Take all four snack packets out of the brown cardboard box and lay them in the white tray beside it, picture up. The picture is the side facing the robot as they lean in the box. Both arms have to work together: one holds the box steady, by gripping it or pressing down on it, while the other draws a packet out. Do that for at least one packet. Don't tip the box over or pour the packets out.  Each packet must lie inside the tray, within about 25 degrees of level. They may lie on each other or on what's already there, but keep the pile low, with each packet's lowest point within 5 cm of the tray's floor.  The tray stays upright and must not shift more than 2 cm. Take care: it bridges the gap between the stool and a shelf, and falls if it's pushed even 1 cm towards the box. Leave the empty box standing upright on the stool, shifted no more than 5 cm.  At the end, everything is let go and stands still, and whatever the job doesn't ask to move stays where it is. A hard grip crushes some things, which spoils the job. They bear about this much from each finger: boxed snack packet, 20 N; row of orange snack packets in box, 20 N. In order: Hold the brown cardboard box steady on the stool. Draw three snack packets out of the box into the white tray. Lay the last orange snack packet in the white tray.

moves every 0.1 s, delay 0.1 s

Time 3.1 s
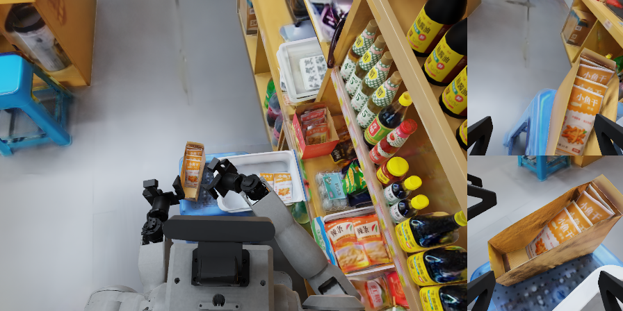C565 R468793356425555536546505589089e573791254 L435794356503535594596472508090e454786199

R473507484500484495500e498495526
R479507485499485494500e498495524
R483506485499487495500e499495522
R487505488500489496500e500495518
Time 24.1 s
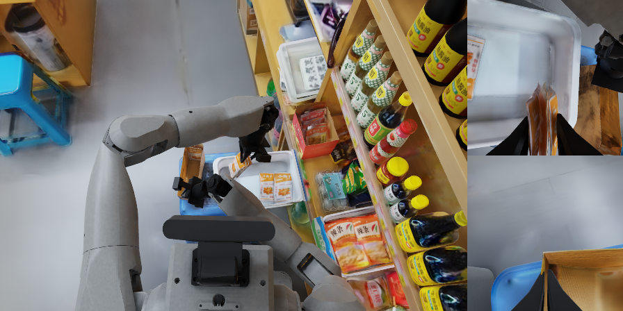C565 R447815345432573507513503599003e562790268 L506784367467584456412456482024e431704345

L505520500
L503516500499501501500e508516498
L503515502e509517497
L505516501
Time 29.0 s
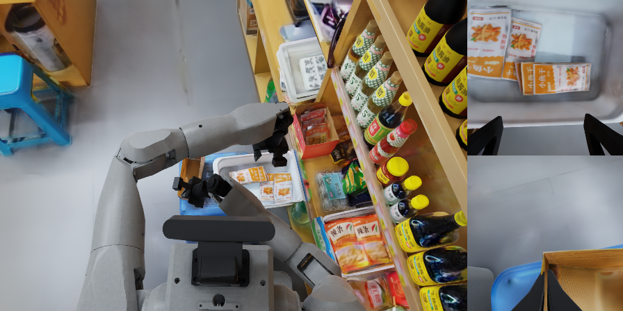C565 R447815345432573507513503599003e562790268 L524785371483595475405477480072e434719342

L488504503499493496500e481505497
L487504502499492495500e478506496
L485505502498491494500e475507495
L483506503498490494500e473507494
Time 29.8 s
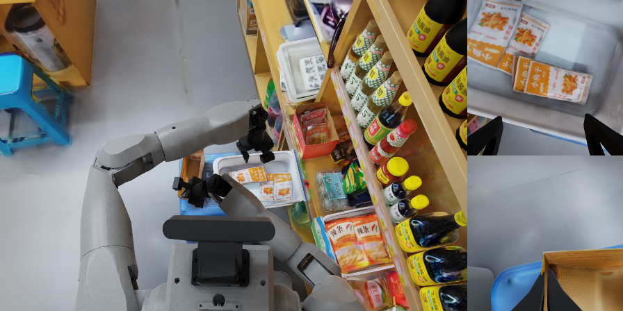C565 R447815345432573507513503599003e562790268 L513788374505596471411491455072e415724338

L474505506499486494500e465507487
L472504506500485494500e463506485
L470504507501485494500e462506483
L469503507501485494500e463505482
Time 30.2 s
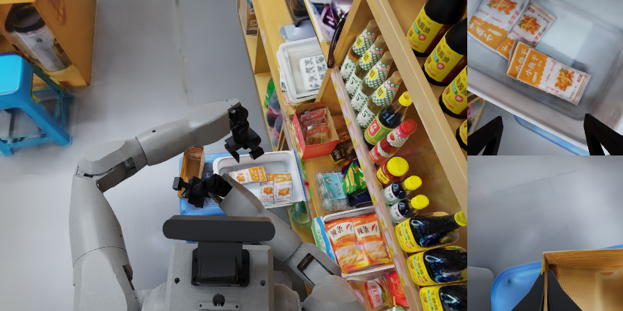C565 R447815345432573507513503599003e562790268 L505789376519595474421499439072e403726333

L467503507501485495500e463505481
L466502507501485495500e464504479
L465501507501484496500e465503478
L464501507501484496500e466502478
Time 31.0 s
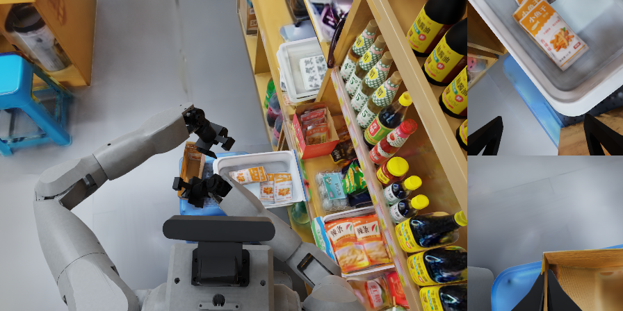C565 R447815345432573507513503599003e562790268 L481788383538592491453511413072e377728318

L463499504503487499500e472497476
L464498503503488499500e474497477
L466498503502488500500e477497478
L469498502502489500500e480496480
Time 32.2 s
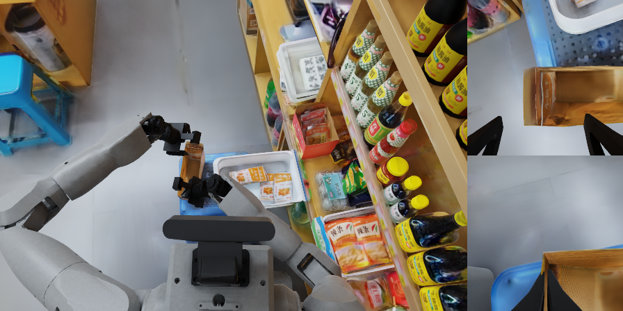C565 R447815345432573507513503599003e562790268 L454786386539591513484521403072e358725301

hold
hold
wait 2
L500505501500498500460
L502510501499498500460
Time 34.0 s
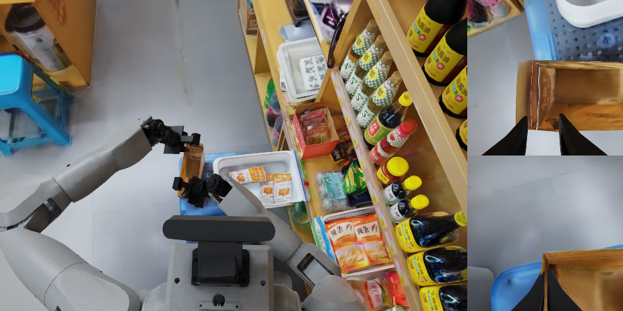C565 R447815345432573507513503599003e562790268 L453792387539591514488520403028e359727300

hold
hold
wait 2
L503505499
L505509498500501500500
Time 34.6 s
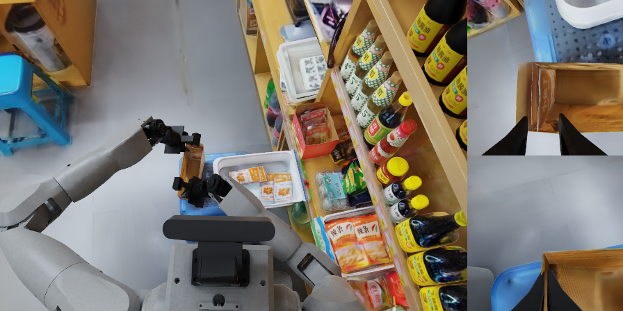C565 R447815345432573507513503599003e562790268 L453792387539591514488520403028e359727300

L505510497
L503509497
L501505497
L500503494
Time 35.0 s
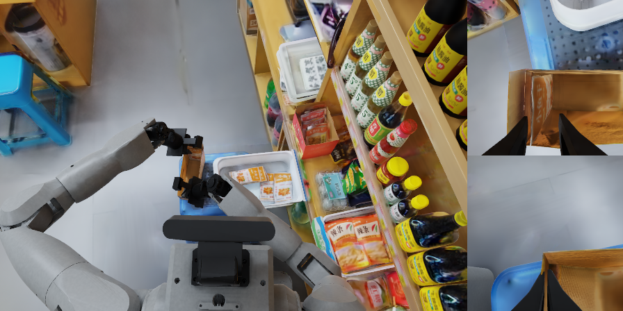C565 R447815345432573507513503599003e562790268 L455795386540591513487520403028e360729301

L500502491
L500501489
L501505492498500501500
L500508495
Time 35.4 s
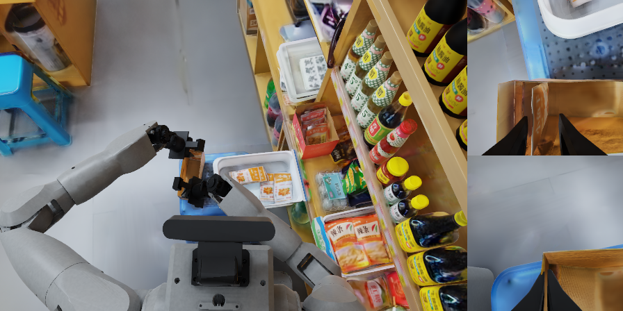C565 R447815345432573507513503599003e562790268 L457796383540591512486520403028e360729300

L500506498
L501506499498499500500
L502506500
L503507500498500501500
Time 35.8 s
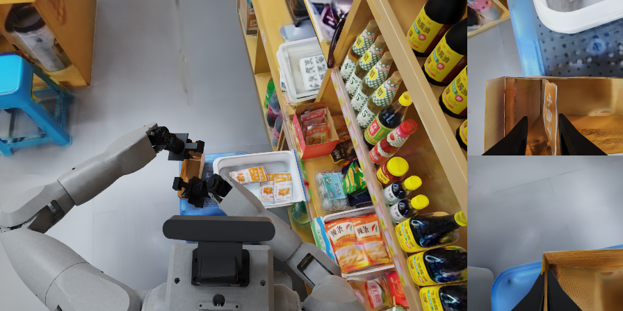C565 R447815345432573507513503599003e562790268 L456799383539591511487518402028e360730300

L504508499
L504507500498500500500
L502504500
hold
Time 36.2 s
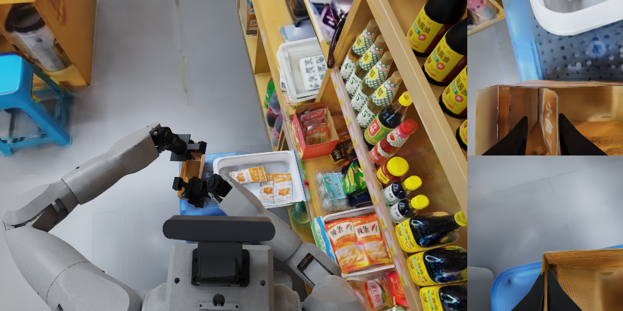C565 R447815345432573507513503599003e562790268 L458801382539592509486515402028e361731301

hold
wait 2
L500500500499499500495
L500500500499500500495
L500500500500500500492
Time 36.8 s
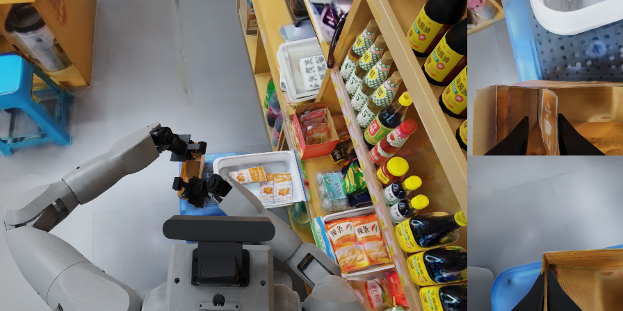C565 R447815345432573507513503599003e562790268 L457802382539592508486515402023e362731301

L500500501500500500492
L500500500500500500492
L501499500500500500494
L501499500500500500495
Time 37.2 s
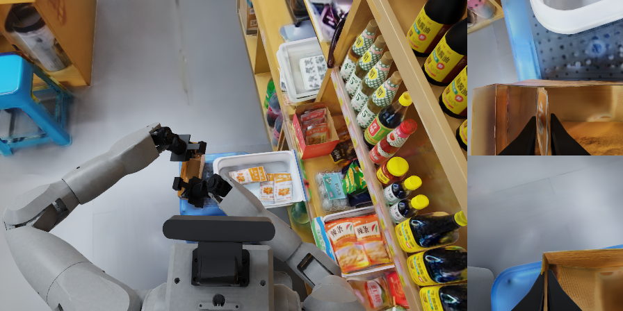C565 R447815345432573507513503599003e562790268 L457802382539592508486514402010e362731301

hold
hold
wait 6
L500495500
L500489500499500501500
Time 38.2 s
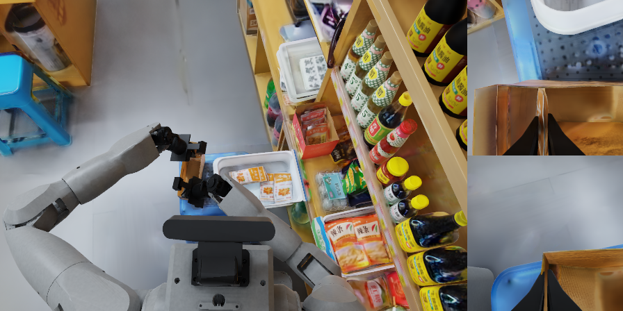C565 R447815345432573507513503599003e562790268 L457801382539592508487515402008e362730302

L500470499496500501500
L500453502495500500500
L500441505496500500500
L500437506496499500500
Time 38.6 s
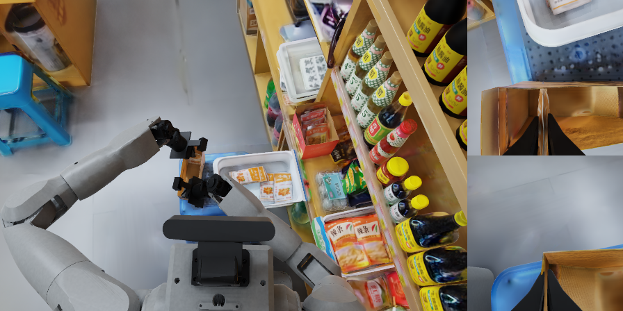C565 R447815345432573507513503599003e562790268 L459788380537593499485505401008e362726304

L498439503495499501500
L498440503495500501500
L498462504
L499484505
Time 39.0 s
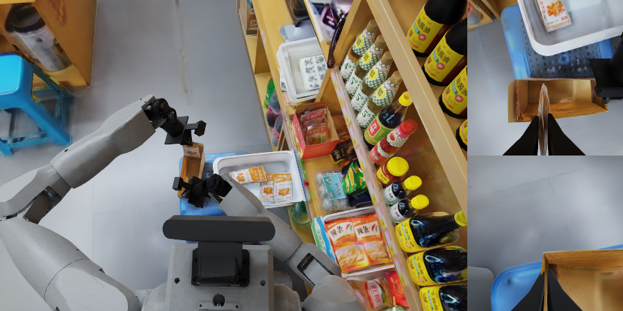C565 R447815345432573507513503599003e562790268 L459766381537593493485498401008e361719308

hold
L499506497
hold
hold
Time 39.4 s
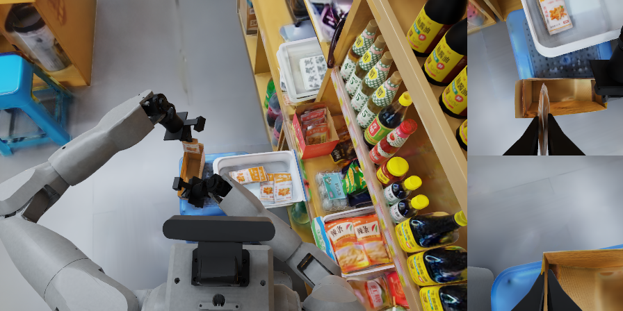C565 R447815345432573507513503599003e562790268 L459767381536593493485498401008e361717308

hold
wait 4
R500500500500500500521 L506501496499504501500
R500500500500500500521 L512502492498509502500
R501497501501501501514 L522501487496515503500
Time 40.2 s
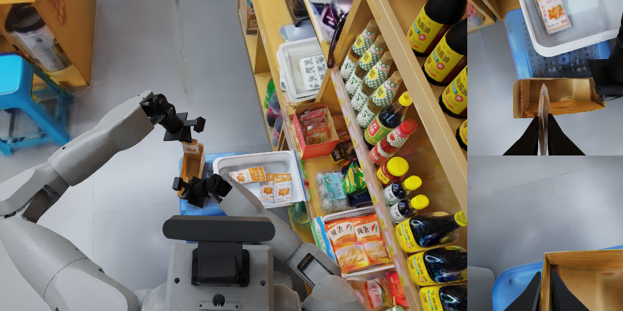C565 R446814344431572505512505599021e562790268 L458767379535593490482496402008e363717310

R501494504502502502500 L530501486496518503500
R500489502501501504500 L534500485496520504500
R500486500501500506500 L532500485496520504500
R499484497505499507500e499504484 L531500485496519504500
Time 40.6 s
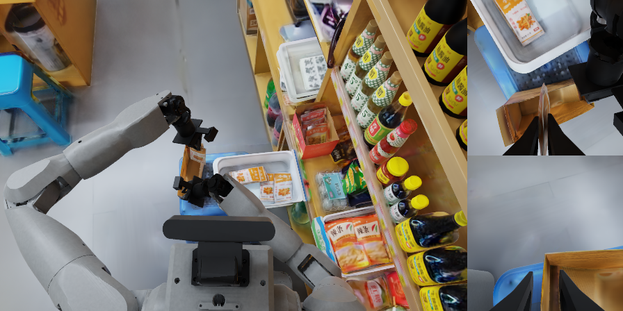C565 R446811345428569507513503599022e562791266 L469768372525594476458488410008e370716318

R499484495509500506500e501505480 L531501485496519504500e527486527
R499489490511500504500 L531502485496520504500e529482528
R497491488513499503500 L531497487496520504500
R499495493508499501500 L533495488497519503500
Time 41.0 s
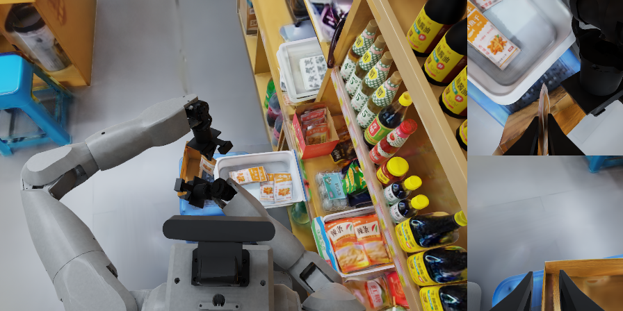C565 R445805344424562518513488598022e563792261 L479771365510593465437478425008e381712327

R502500497 L532499485496519503500
L531503483495520504500e537488524
L530505483495520505500e540487523
L531499484496520504500
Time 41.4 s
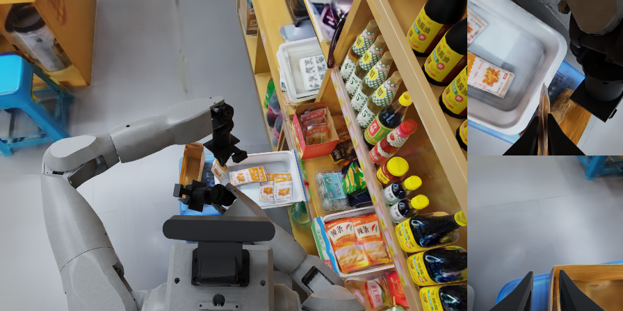C565 R445805342424562519513486598022e564792259 L489773357494590457422469446009e395710335

Re496501495 L534495486497520503500
Re496502495 L531502485496519504500
L532507484495519505500e548492517
R497501496 L528519486496516505500e544496513
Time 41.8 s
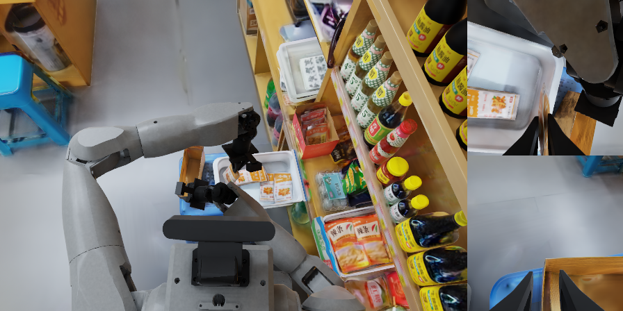C565 R447805344424562520514486598022e564793258 L500773352478587456413463469009e410708341

R499501498 L524526491497512504500
L520524495498508503500
L513530497498505503500
L508533499499503503500
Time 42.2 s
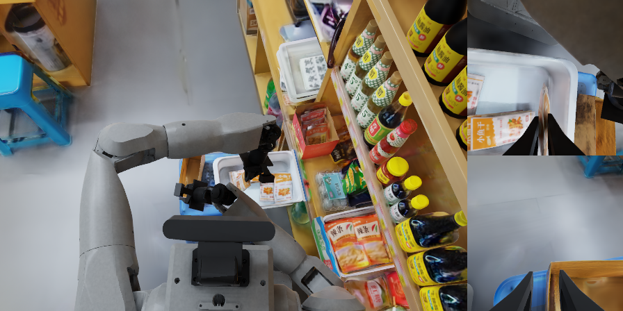C565 R446806343424562519513486598022e563793258 L508783348468584456411457482009e423710344

L507531500
L506519499
Re495502495 L505514500499500501500
Re495502494 L505514500e509516497
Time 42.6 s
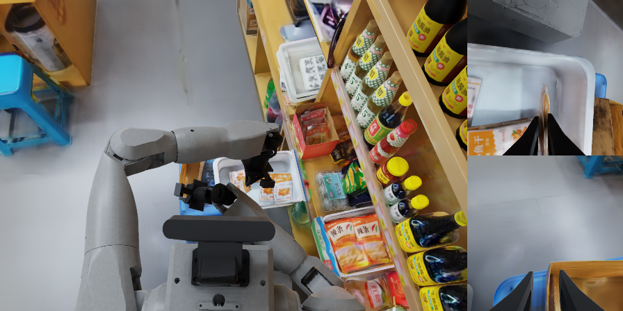C565 R447805343424562519513486598022e563793258 L508793348466583455413455482009e427716343

R498499499 L505514501e508517496
R499500498 L503514498499501501500
R500500500 L502512498
L503509499
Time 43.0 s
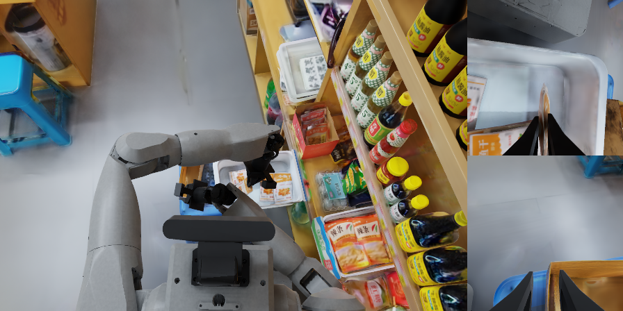C565 R446805343424562519513486598022e562793257 L510797349466583455413454482009e430719342

L503508500
L502508500500501501500
L502508500
L503506499e504509497
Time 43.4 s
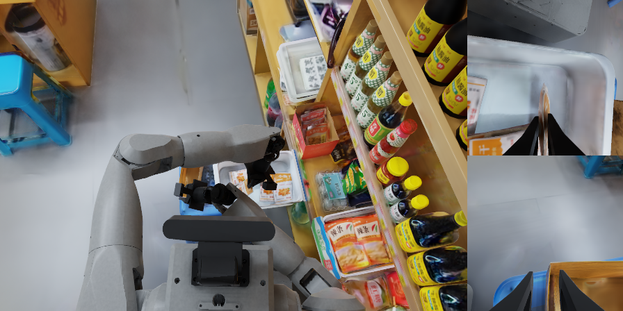C565 R446805343424562519513486598022e562793257 L510800349465582456413453482009e431721342

L502503500e503508498
Re496501495 L501502499
Re496501496
hold
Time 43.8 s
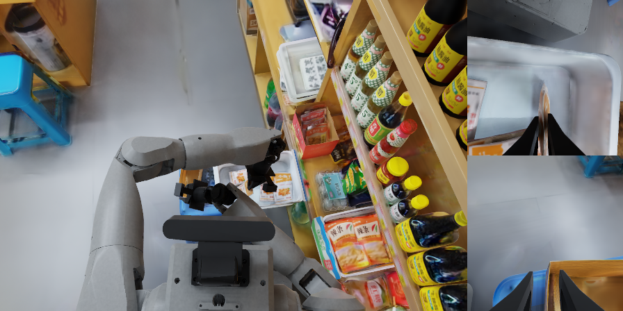C565 R446805343424562520514486598022e561793256 L510801349464582456413453483009e432723341

hold
hold
L502501501502501501540
L503502502505503501540
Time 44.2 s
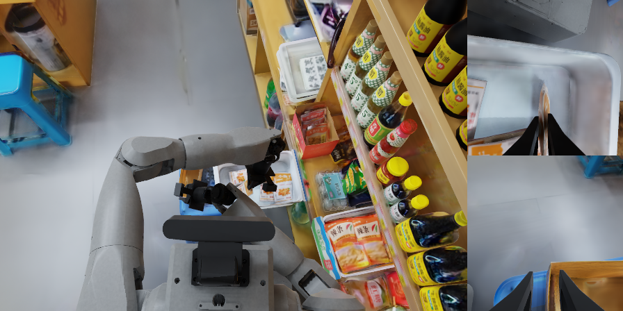C565 R446805343424562519513486598022e561793256 L510801349464582456413453483020e433723341

L511509504508505502535
L517516504509505502515
L521521503509505502505e523515496
L519523502509505502500e521520493
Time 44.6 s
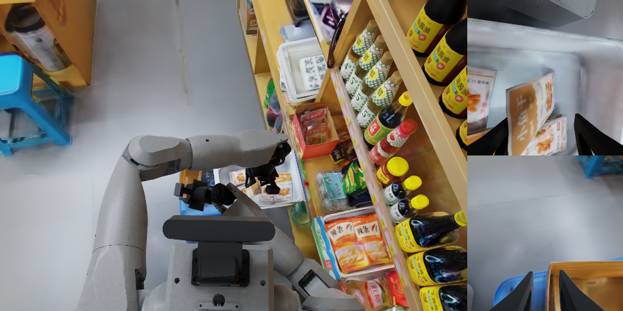C565 R446805343424562519513486598022e561793256 L515806352459586470413453483055e438724341

L513528499508505502500
L510527500508504501500
L516515502505503500500
L523504504502501498500e517518491
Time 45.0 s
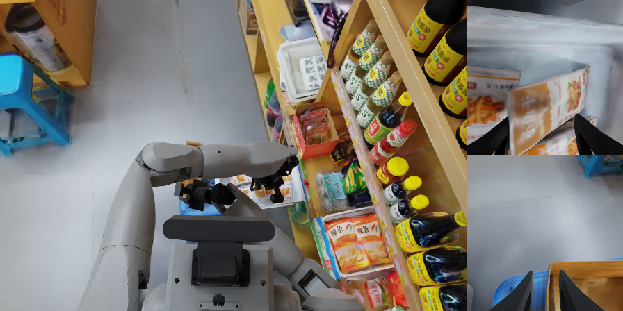C565 R446805343424562519513486598022e561793256 L519816353456588481414453483055e445730339

L526496505501500497500e516517491
L523496501
L512488496498499496500
L509475498497498492500
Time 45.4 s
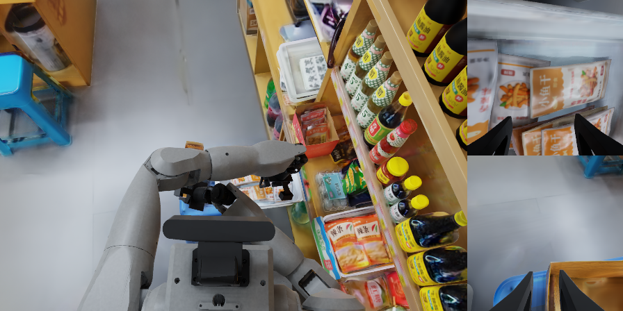C565 R446805343424562519513486598022e561793256 L528813354459589482412456483055e448732337

L502458498497498489500
L491450505499497489500
L487446505499497489500
L489447502498498489500
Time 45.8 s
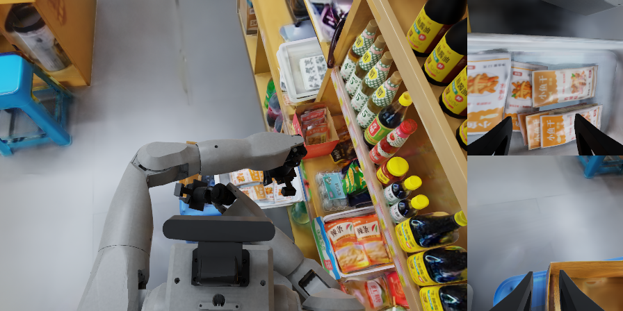C565 R446805343424562519513486598023e561793256 L529794353475594477406470483055e440727340

L493469501499499494500e478476507
L495490501e491483505
L496500503
hold
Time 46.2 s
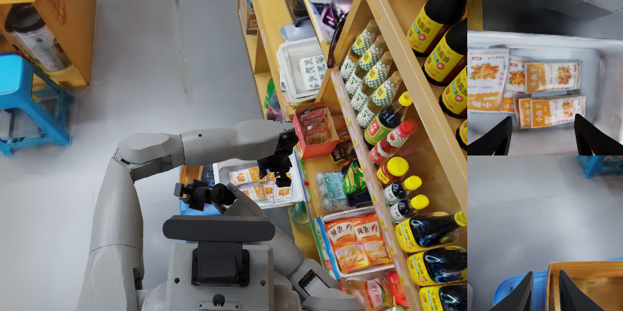C565 R446805343424562519513486598023e561793256 L526786354480595476405475481055e433720342

L501501498
L501501498
hold
hold
hold
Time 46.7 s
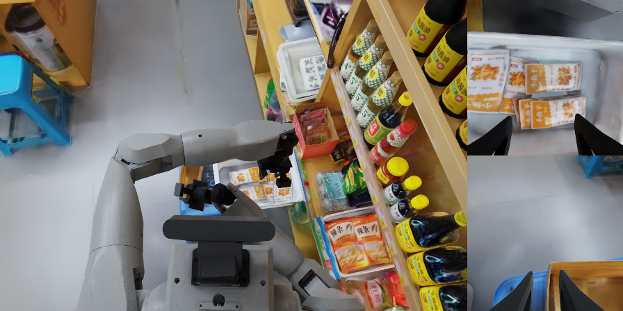C565 R446805343424562519513486598023e561793256 L526786354480595475405475481055e433720342

hold
hold
hold
hold
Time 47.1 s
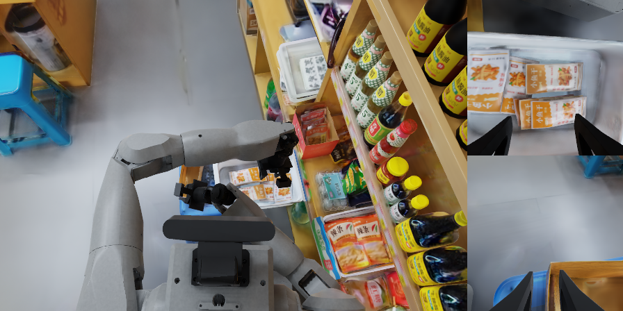C565 R446805343424562519513486598023e561793256 L526786354480595475405475481055e433720342

hold
hold
hold
hold
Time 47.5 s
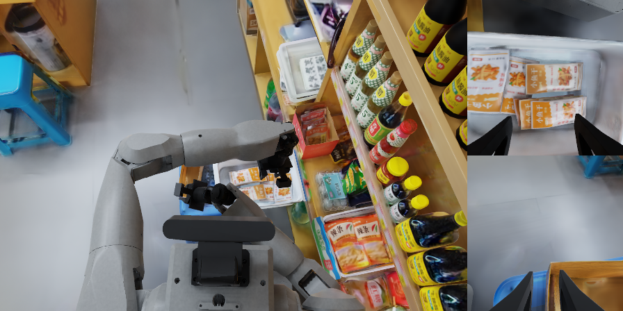C565 R446805343424562519513486598023e561793256 L526786354480595475405475481055e433720342

hold
hold
hold
hold
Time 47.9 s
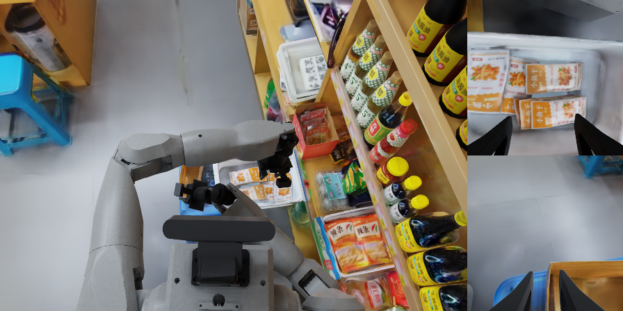C565 R446805343424562519513486598023e561793256 L526786354480595475405475481055e433720342

done
